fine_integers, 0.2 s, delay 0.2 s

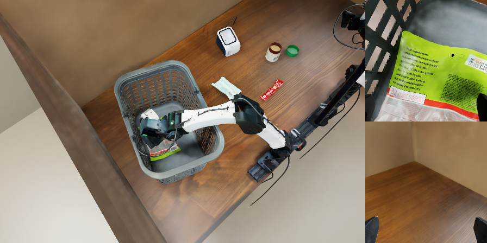R 209 -432 243, 74 -65 -18, -66 -75 0, 95. L 396 601 94, 55 4 -84, 6 -100 0, 93. Camera -71 844 1190, 35 -30 -89, -65 -76 0
20886,-43155,24304,19831,-7464,16574,9528,39575,60066,9377,-29908,-936,-8932,9306

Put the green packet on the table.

20901,-43166,24304,19827,-7469,16581,9538,39769,60201,7866,-30030,-1228,-8545,9400
